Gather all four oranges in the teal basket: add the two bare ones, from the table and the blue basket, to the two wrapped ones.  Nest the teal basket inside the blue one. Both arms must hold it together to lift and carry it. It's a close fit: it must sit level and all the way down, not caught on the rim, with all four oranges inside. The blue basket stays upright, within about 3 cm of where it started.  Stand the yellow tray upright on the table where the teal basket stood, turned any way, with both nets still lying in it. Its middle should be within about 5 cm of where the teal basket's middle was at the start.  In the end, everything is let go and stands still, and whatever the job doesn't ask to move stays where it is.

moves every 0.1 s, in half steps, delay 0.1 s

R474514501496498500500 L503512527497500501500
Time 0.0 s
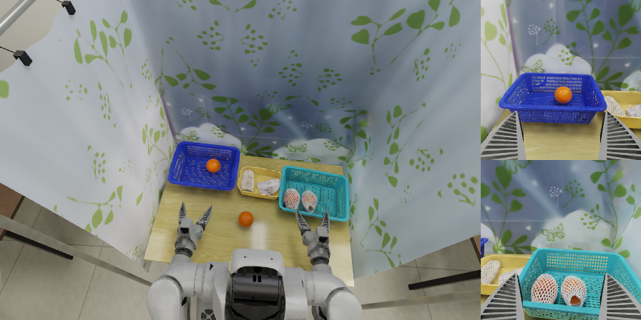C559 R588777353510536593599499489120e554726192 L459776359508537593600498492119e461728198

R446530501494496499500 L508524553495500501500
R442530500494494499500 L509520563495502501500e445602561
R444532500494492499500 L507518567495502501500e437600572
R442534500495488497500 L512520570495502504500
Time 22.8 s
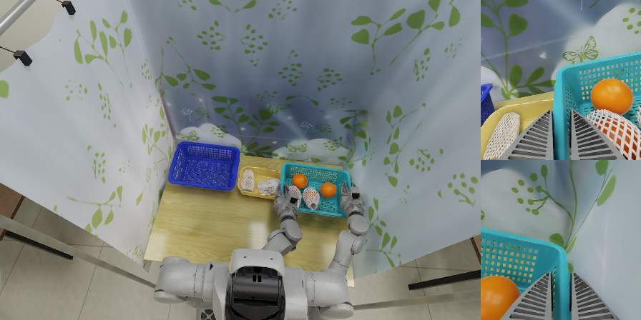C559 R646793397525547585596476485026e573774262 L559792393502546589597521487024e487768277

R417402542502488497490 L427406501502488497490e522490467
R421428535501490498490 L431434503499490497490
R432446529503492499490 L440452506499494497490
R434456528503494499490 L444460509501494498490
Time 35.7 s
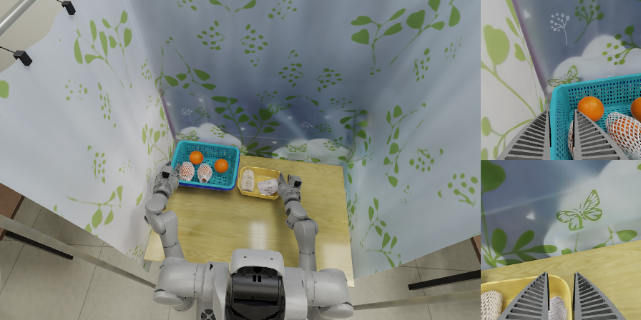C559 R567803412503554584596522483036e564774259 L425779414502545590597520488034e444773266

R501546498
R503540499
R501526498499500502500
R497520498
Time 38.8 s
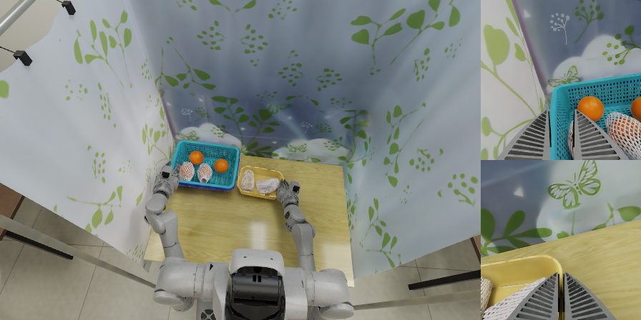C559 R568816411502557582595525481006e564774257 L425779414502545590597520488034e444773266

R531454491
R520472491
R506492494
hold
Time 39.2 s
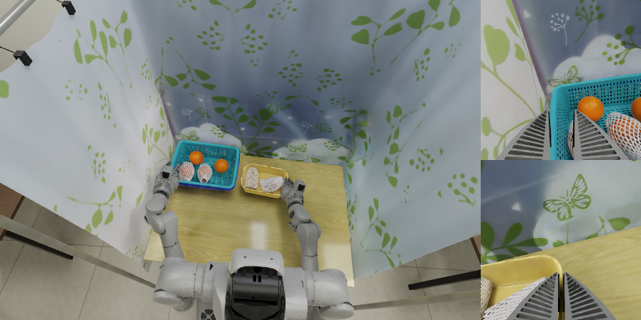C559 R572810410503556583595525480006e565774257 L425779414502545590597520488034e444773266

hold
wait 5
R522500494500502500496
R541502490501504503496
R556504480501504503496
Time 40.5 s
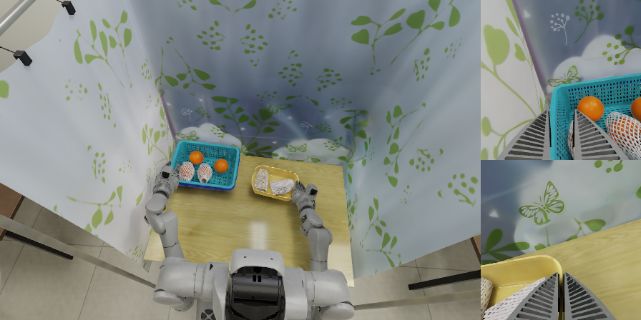C559 R588811404505555583593529475006e569773252 L425779414502545590597520488034e444773266

R555504477
R551508477501502503496
R557508474501504503496
R551510477
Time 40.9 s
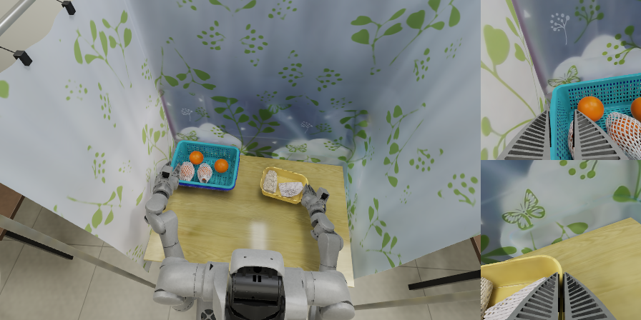C559 R599811400506554584591531473006e573773250 L425779414502545590597520488034e444773266

R548510477499502502496
R556510475499504502496
R544510480
R539512481
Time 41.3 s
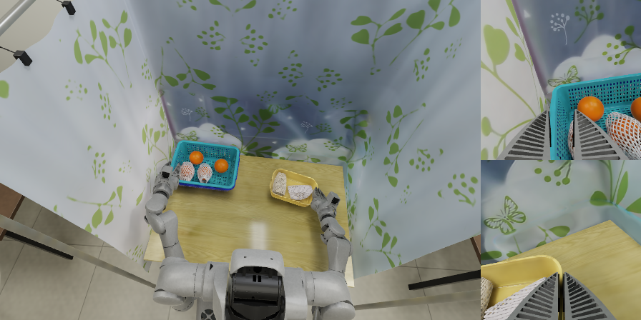C559 R610811396508555583590531471006e576772247 L425779414502545590597520488034e444773266

R550512478500502500496
R559516475500504500496
R551516477499504502496
R547518479
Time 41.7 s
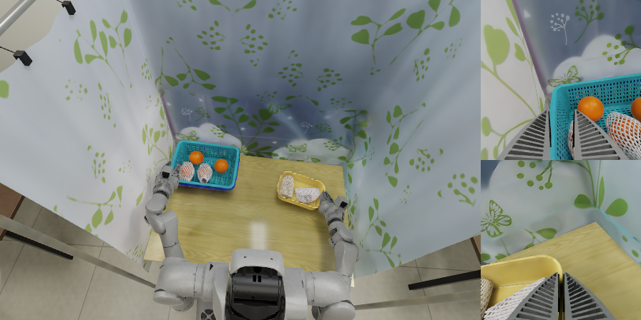C559 R622813391510554583590531469006e580772245 L425779414502545590597520488034e444773266

R541518482500504500496
R537518485e502498497
R533518484497504501496
R521514489
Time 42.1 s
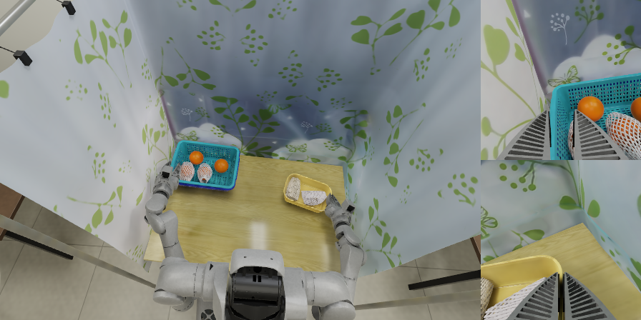C559 R630816388512554583589531466006e581771243 L425779414502545590597520488034e444773266

R513512494
R515512495
R515512495
R511508497
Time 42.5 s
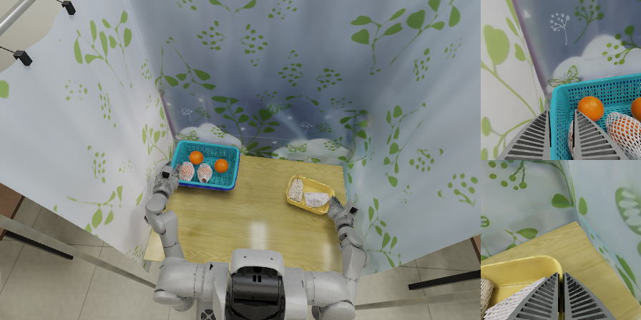C559 R632817387512555583588532466006e582771243 L425779414502545590597520488034e444773266

R510510494500502500496
R510510494
R510512494
R511512493
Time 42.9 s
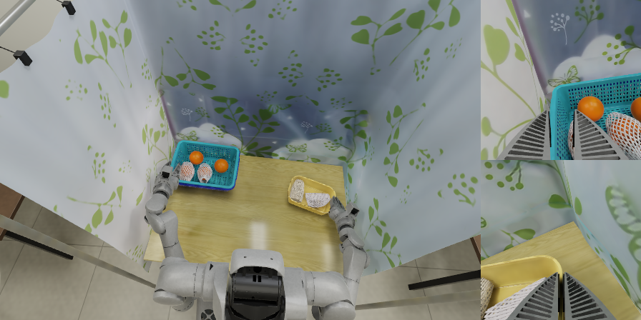C559 R634818387513554583588532466006e582771243 L425779414502545590597520488034e444773266

R511512493
R509512493
R506512494
R506512494
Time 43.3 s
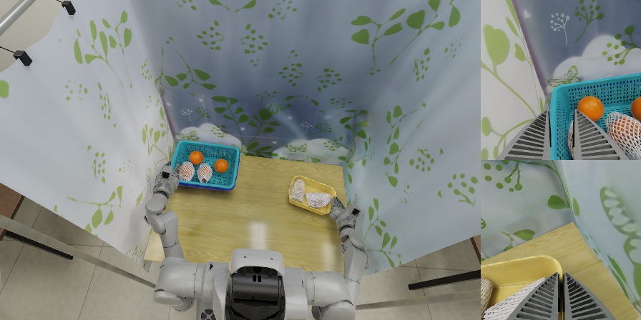C559 R635818387512554583588532466006e583771243 L425779414502545590597520488034e444773266

R506510494
R504510493
R504512493
R503510495
R503510495
R503510495498502499528
R503510495498502499528
R500508496498502499521
R497502501
R496500502
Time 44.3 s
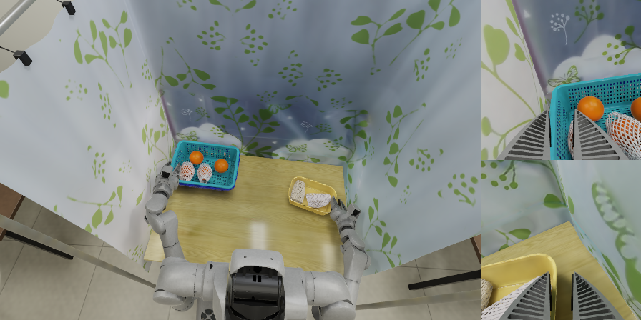C559 R636820386514555583588531464031e582771243 L425779414502545590597520488034e444773266

R497498501
hold
R497476486502500497500
R497456470501502494500
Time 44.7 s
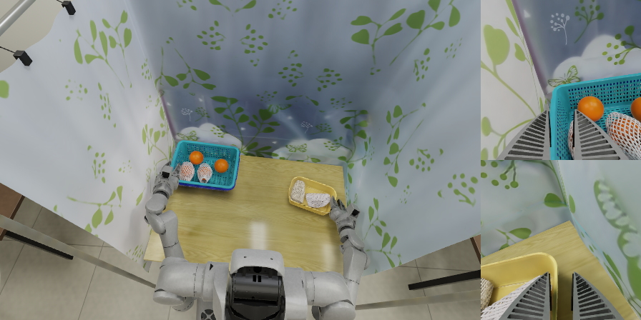C559 R635818385514554583588531465032e581770240 L425779414502545590597520488034e444773266

R496434449503504490500
R491420437503504488500
R491416429503504488500
R488416430503504488500
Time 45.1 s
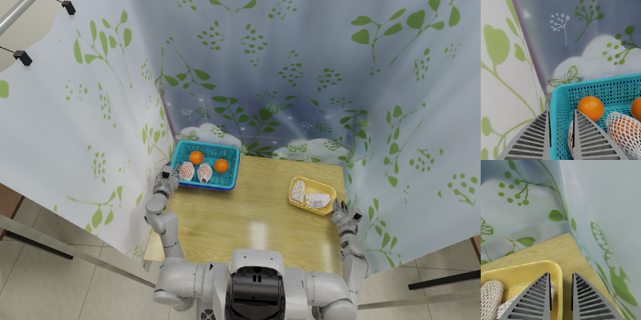C559 R635804377520551584590525463032e578768232 L425779414502545590597520488034e444773266

R492454455501504494500
R495488481
R500502496
hold
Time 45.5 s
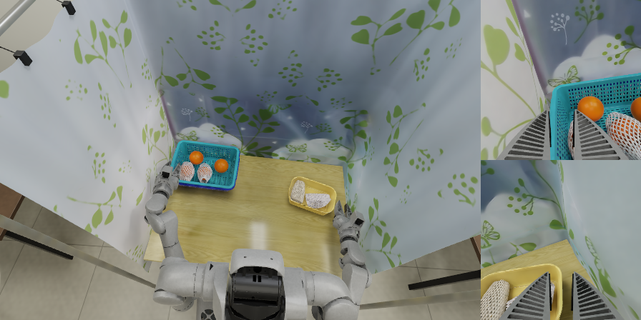C559 R633796370524549584590522462032e574764225 L425779414502545590597520488034e444773266

hold
hold
hold
hold
